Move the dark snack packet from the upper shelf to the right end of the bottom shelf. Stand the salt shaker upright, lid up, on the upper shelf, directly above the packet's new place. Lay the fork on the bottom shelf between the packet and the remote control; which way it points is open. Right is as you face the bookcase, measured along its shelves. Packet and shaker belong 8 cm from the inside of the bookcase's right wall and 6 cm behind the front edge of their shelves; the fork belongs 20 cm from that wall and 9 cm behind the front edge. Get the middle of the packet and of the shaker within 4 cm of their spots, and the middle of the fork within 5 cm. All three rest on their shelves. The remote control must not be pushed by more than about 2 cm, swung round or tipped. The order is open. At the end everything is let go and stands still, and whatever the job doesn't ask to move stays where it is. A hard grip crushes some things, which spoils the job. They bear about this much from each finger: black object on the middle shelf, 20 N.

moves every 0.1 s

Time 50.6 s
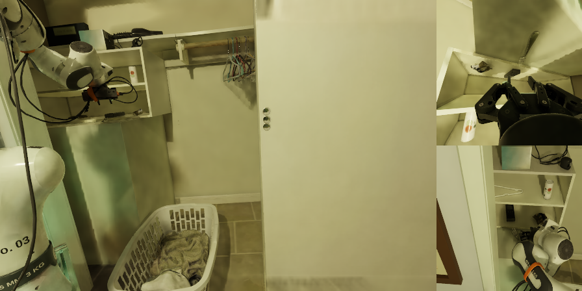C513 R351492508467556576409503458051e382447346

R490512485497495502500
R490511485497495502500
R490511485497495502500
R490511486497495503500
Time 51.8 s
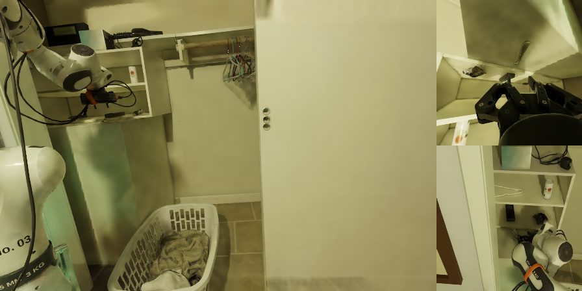C513 R348496504462558572412501453051e383447345

R500500496
hold
hold
R499501502
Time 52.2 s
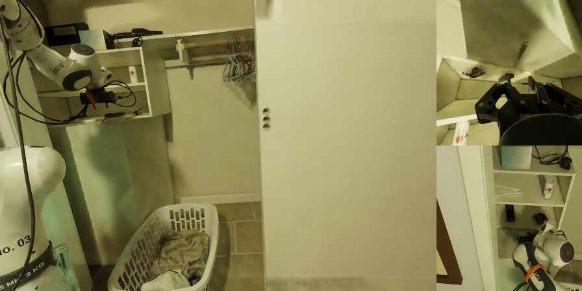C513 R348496503461558572412500452051e383447344

R499501502
R500501502
R500500502
R500500502
R497509508500500500493
R494517514500500500493
R490528522500501500487
R488535529501501499492
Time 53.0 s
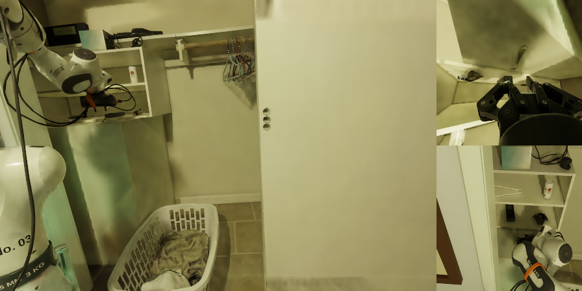C513 R345502504459558570413498451039e382447347

R490532531502502499493
R493526530502502498500
R496518527502502498500
R498513523502503499500
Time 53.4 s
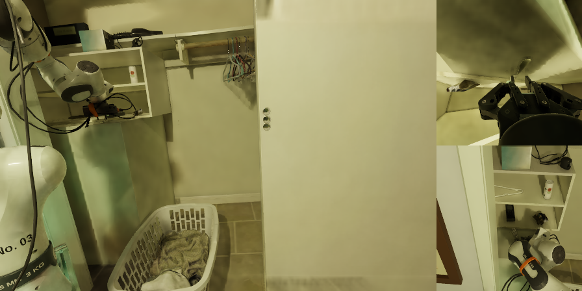C513 R342511509459559570413498450034e379448354

R499511520503503499500
R499511519503503499500
R500507516503502499500
R501503515502502499500
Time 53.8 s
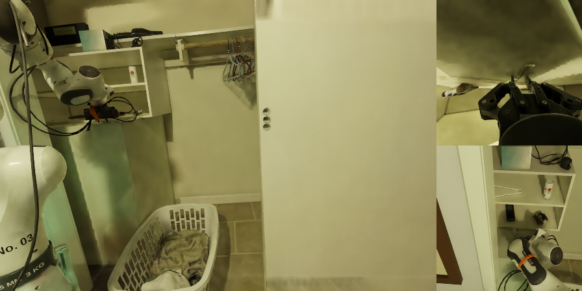C513 R341514511459558570413499450034e378449357

R502501513502502499466
R503501511501503499466
R503502510501503499470
R502502510501503499480
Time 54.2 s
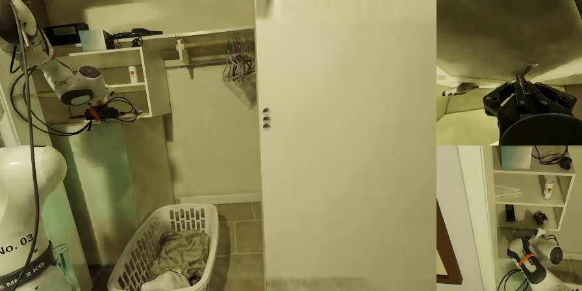C513 R342514512459558571413499451008e378449358

R502502509501502499490
R501502507500502499495
R501502504500501500495
R501502502500501500495
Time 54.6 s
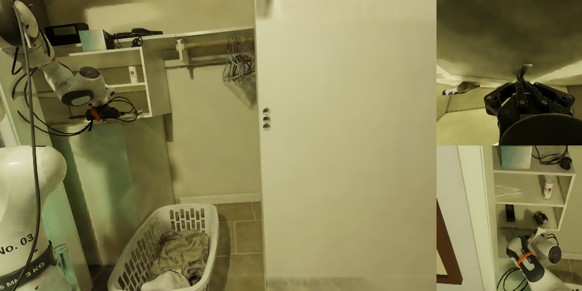C513 R342514514461557572412500452005e377450360

hold
R501502499
R500502498
R500502498
R500490498
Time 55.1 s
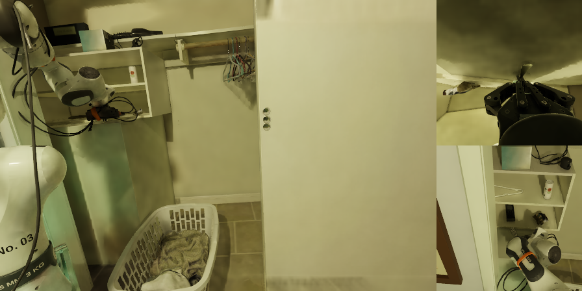C513 R342514514461557572412500452005e377450360

R500479498
R500472498
R500465497
R500469496
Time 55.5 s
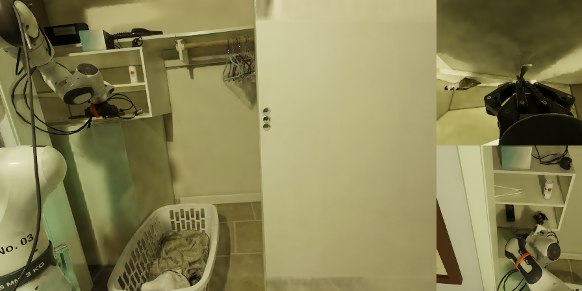C513 R342510515463558573411501454005e377450360

R501476494
R501484493
R501488493
R501489493
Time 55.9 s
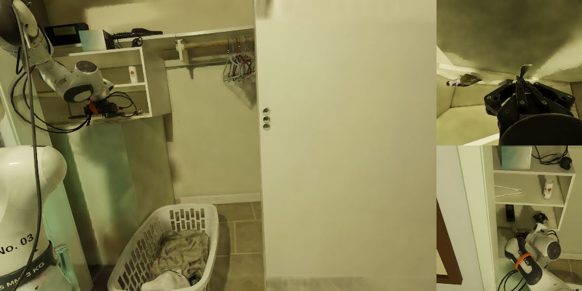C513 R342508516463557573411501454005e377449359

R500489493
R501489493
R501492495
R500496496
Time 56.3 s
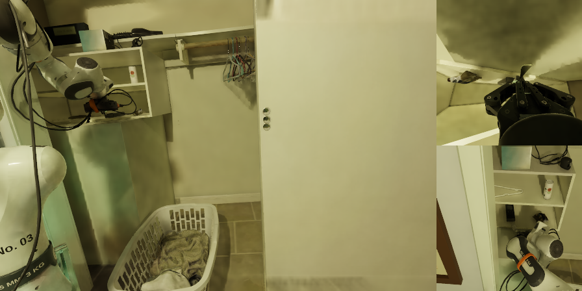C513 R342505514461557572412500453005e378449357

R499500498
R499503499
R499504499
R499503499
